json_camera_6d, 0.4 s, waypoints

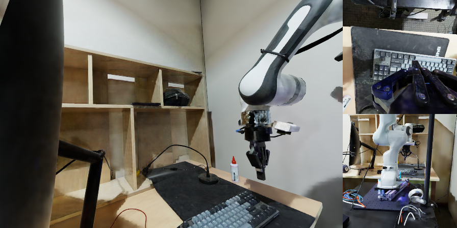R 299 207 424, 0 99 -16, -82 -9 -57, 0. Camera 376, -6 -100 7
{"arm": {"position": [0.299, 0.207, 0.424], "rotation": [0.576, -0.131, -0.807, -0.817, -0.092, -0.569], "gripper": 0.000}}

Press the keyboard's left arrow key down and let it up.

{"arm": {"position": [0.345, 0.295, 0.464], "rotation": [0.494, -0.106, -0.863, -0.868, -0.002, -0.497], "gripper": 0.000}}
